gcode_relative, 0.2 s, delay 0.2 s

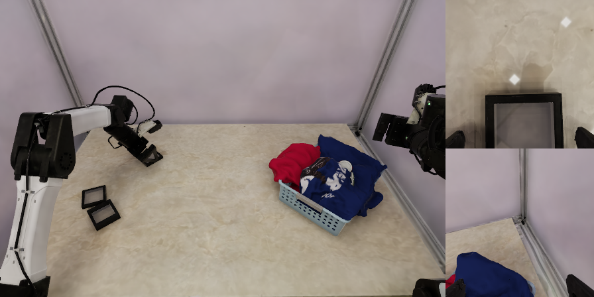R 371 -440 264, 90 -27 -33, -30 -95 -3, 91. L 547 287 28, 32 -34 -88, -71 -70 1, 91. Camera -174 15 648, 77 0 -64, 0 -100 0

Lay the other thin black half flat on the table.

T2 G91 G1 X-0.1 Y0.0 Z-0.5
